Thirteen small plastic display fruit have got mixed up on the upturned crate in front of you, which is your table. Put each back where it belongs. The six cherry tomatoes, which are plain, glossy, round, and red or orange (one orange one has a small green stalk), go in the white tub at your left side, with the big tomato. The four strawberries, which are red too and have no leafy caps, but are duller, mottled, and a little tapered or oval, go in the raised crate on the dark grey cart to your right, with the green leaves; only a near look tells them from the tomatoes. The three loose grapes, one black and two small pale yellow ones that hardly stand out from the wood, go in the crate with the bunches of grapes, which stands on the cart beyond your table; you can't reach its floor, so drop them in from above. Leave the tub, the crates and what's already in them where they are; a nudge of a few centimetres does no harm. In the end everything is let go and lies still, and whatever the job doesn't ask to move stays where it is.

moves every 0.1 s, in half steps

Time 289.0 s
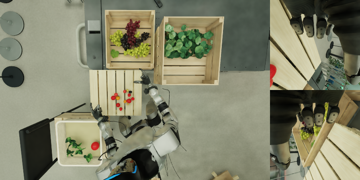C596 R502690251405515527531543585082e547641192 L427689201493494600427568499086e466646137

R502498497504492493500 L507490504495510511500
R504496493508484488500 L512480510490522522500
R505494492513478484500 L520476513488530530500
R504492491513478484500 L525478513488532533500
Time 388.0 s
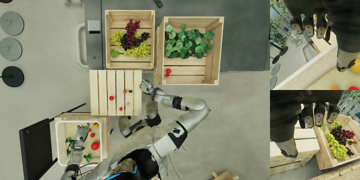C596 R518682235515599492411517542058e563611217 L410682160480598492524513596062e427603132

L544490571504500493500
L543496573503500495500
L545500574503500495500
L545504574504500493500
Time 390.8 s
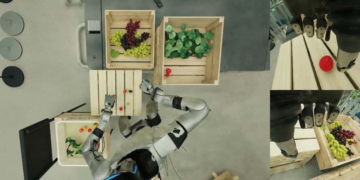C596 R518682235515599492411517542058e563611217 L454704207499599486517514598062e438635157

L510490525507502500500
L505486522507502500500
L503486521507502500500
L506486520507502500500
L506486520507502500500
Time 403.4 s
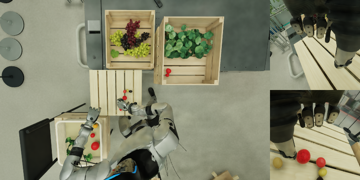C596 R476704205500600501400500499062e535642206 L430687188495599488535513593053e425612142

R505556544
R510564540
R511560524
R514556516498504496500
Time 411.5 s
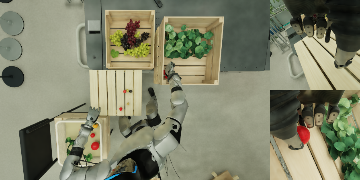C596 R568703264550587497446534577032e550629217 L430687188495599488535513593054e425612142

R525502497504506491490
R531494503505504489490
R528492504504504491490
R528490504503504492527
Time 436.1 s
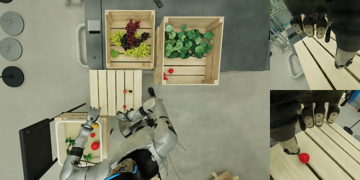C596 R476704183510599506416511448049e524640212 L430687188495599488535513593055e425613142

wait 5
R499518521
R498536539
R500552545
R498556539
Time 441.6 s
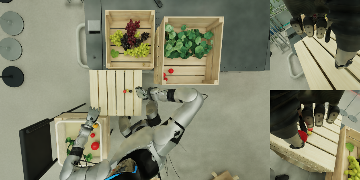C596 R514683227526597497405525481024e554604228 L430687188495599488535513593055e425613142

R557466537497518493490
R559466538498518492490
R562468537500518493490
R565470539501520491490
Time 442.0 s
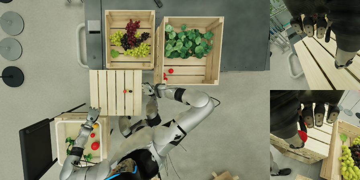C596 R522678233529596495405528488024e557596225 L430687188495599488535513593055e425613142

R567474541501520491490
R568476542501520491490
R572478544502522489490
R574480543502522489490
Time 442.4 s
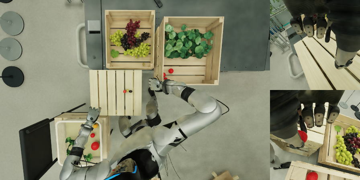C596 R533673239532594492405532498024e559591222 L430687188495599488535513593055e425613142

R578486545502524489490
R581490545503524488490
R583496544504526486490
R588500540504528483490
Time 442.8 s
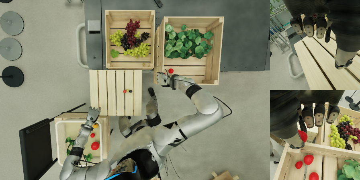C596 R546672247537592489408538510024e559590222 L430687188495599488535513593055e425613142

R588510537504528483490
R586518536505528484490
R585528534506528483490
R586532532507528481490
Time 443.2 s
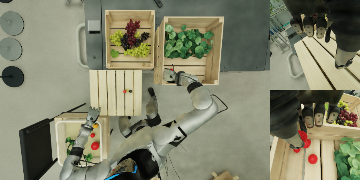C596 R557677251542589484413545522024e558595224 L430687188495599488535513593055e425613142

R580542528510528480490
R576546525511528479490
R568552520511528479490
R563554517512526477490
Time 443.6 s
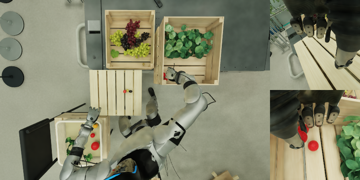C596 R564687252547586481420551532024e556605226 L430687188495599488535513593055e425613142

R556552512512524477490
R547544511512520477490
R543532511512516482490
R536522511511514483490e495538485
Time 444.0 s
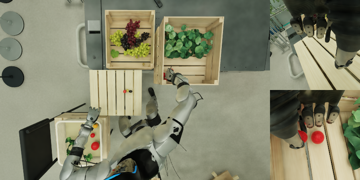C596 R568700251552583478429556542024e553617224 L430687188495599488535513593055e425613142

R532514509510512485490
R530508510509508487490
R526506507508506488490
R529504507506506487490
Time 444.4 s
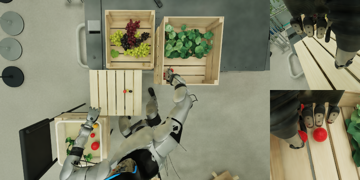C596 R568704251553582478432557546024e551622222 L430687188495599488535513593055e425613142

R529504507505506489490
R530504505505506489490
R530500505505506489490
R529496507504506491490
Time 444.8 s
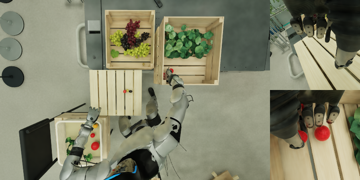C596 R568706250555580478434558547024e549626221 L430687188495599488535513593055e425613142

R527494506504506491490
R527492506503504492527
R527488506504504493527
R527488506504504493519
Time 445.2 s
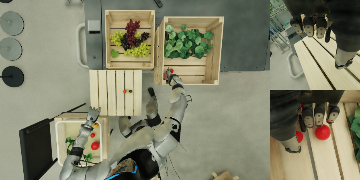C596 R568707250556580478435559548043e548627221 L430687188495599488535513593055e425613142

R526488505504504493500
R525490506504504493500
R520492506502502494500
R514494504
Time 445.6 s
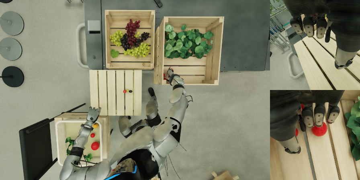C596 R571706251558579478437560550045e549626220 L430687188495599488535513593055e425613142

R506498499
hold
hold
hold
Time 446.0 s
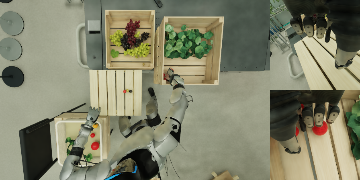C596 R571706251558579478437560549045e550625221 L430687188495599488535513593055e425613143

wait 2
R501470503 L515506510497496498500
R501442503 L529514521496492495500
R487432506499496513500 L537516528494490494500
R465442506492492528500 L534514529496490495500
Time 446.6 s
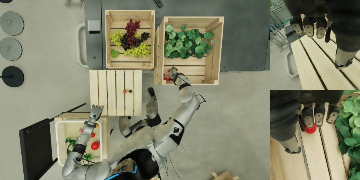C596 R573695254556580479436558550045e556613223 L435690191498599485532515594055e425616145

R475450513493492526500 L525508523497492498500
R469448499493492522500 L524506522497492498500
R463442488497492519500 L526508522498492496500
R455436485500492519500 L527508525498492496500
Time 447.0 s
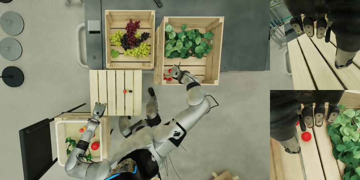C596 R570683254547586479428551548045e559602223 L440692194501598482528517595055e426620148

R441444481500490519500 L530508527496492495526
R433446478500490519500 L533510526493490496526
R447464483500492514500 L524506522497492498512
R442472479500492514500 L525508523497490498500
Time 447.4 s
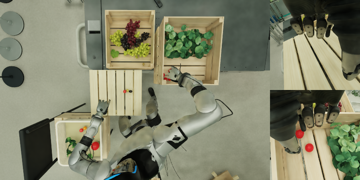C596 R563674251541589482422544545045e561591221 L446694198505598479524519595079e428624151

R433472478502492516500 L530510527495490497500
R423474476504490517500 L542512532493488496500
R415484474503490518500 L537512531495488497500
R412498474501490517500 L539512532495488497500
